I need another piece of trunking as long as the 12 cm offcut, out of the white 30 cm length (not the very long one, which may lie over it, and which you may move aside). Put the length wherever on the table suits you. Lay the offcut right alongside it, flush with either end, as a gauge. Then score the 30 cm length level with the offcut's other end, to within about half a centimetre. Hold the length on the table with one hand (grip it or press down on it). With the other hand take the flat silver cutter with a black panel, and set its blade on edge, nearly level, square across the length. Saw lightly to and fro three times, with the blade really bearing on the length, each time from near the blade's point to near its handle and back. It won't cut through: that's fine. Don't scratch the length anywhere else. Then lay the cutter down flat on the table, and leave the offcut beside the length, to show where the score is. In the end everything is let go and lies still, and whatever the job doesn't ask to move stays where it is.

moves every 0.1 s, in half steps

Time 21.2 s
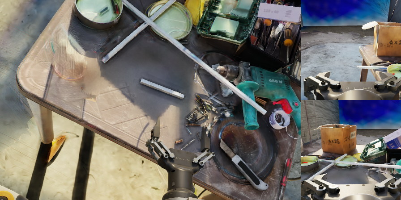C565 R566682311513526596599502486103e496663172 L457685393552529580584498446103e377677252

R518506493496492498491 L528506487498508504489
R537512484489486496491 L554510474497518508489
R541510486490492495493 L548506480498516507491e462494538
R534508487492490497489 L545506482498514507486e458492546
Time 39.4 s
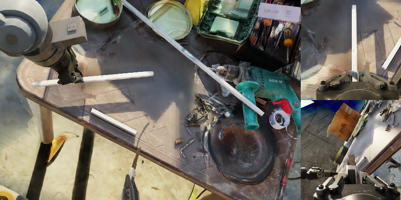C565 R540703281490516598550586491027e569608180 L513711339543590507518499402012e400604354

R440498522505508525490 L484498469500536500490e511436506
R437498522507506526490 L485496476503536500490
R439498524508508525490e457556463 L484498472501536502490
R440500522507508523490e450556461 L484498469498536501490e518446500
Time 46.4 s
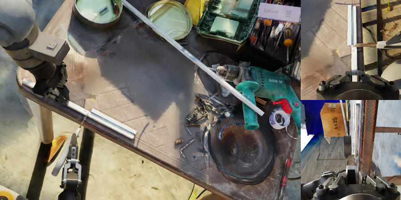C565 R510712305499502600499600498027e541647173 L505717326541589482459500409011e409587354

R507504515 L496506501
R508504512 L496506501
R508504512 L496506501
R509504513 L496506501
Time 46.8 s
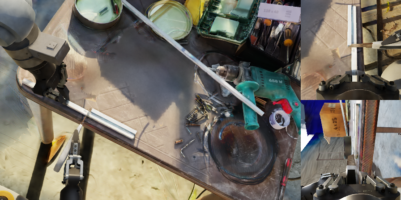C565 R511713308499502600499600498027e541648174 L505717326541589482459500409011e409587354

R508504512 L496506501
R509504513 L496506501
R509504513 L496506501
R509502513 L496506501
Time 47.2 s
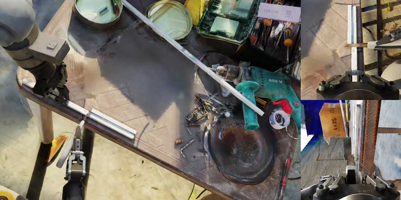C565 R513713310499503600499600497027e541649175 L505717326541589482459500409011e409587354

R509502513 L496506501
R507502515 L496506501
R507502515 L496506501
R507502515 L496506501
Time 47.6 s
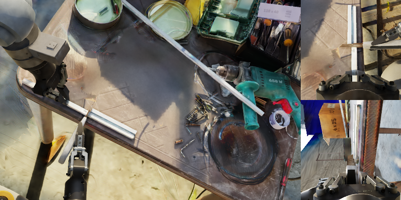C565 R514713312499503600499600497027e541650176 L505717326541589482459500409011e409587354

R507502515 L496506501
R509502513 L496506501
R503502503 L496506501
R499502493 L496506501
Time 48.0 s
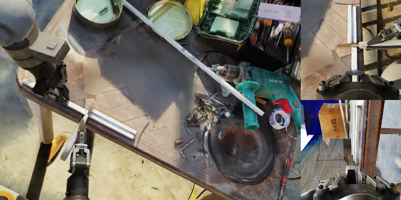C565 R514713314499503600499600497027e541650177 L505717326541589482459500409011e409587354

R495502488 L496506501
R494502487 L496506501
R493502485 L496506501
R494502487 L496506501
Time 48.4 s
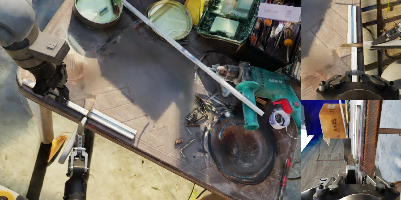C565 R513713312500502600499600498027e541650176 L505717326541589482459500409011e409587354

R494502487 L496506501
R494502484 L496506501
R493502485 L496506501
R493502485 L496506501
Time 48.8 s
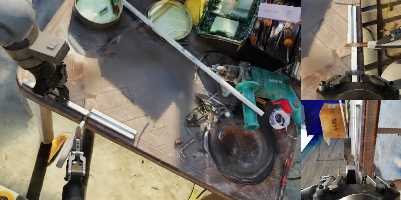C565 R512713309500502600499600498027e541649175 L505717326541589482459500409011e409587354

R493502485 L496506501
R494502487 L496506501
R494502487 L496506501
R494502484e491494487 L496506501
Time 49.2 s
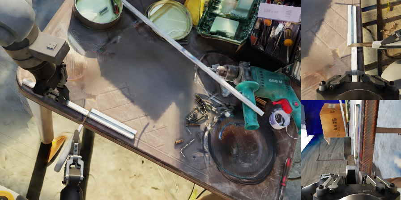C565 R511713307500502600499600498027e540648174 L505717326541589482459500409011e409587354

R493502485e491494487 L496506501
R496502493 L496506501
R497504497 L496506501
R499504498 L496506501
L496506501
L496506501
L496506501
L496506501
L496506501
R503502503 L496506501
R505502509 L496506501
